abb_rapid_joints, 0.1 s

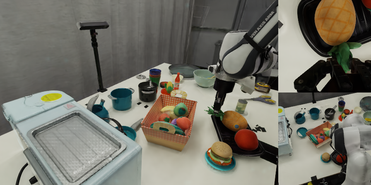R joints -7 22 -9 -135 9 157 -30, 485 -154 72, -1 0 -100, -12 99 0, 26. Camera 362 545 502, 56 -68 -47, -77 -64 1
MoveAbsJ [-7.1,22.1,-9.4,-134.6,8.6,156.7,-30.1], vmax, fine, tool0;
g_MoveTo 25.5;

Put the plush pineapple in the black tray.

MoveAbsJ [-7.0,21.5,-9.5,-135.0,8.5,156.6,-30.0], vmax, fine, tool0;
g_MoveTo 59.9;
